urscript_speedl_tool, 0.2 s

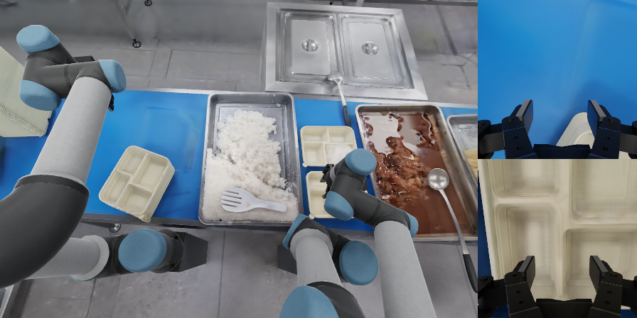R 338 879 233, 0 100 0, 0 0 -100, 53. L -477 702 474, 0 100 0, 99 0 12, 53. Camera 944, 1 93 37, 100 -1 0

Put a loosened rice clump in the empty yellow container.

speedl(in_tool([0.003, -0.002, -0.027, 0.00, 0.00, 0.00]), a=5) # right
rq_move(97) # right
speedl(in_tool([0.000, 0.000, 0.000, 0.00, 0.00, 0.00]), a=5) # left
rq_move(97) # left
